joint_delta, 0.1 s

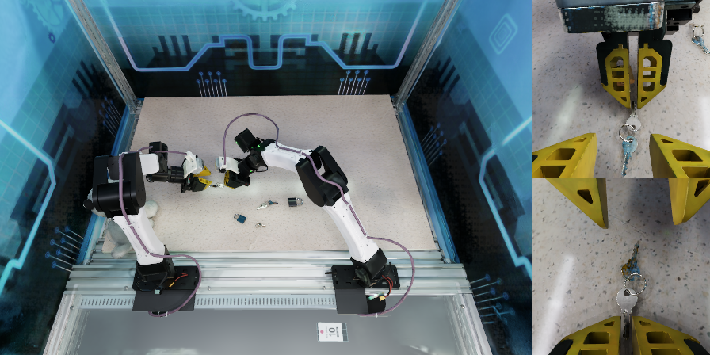R joints 42 140 105 -29 -39 -46, 332 138 17, -18 69 -70, 98 17 -9, 4. L joints 8 108 55 -29 61 80, 332 203 54, 17 -85 -49, -98 -20 2, 33. Camera -190 -7 946, 51 0 -86, -1 -100 -1

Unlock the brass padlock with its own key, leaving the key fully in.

R500465523487498501496 L500500500500500500501
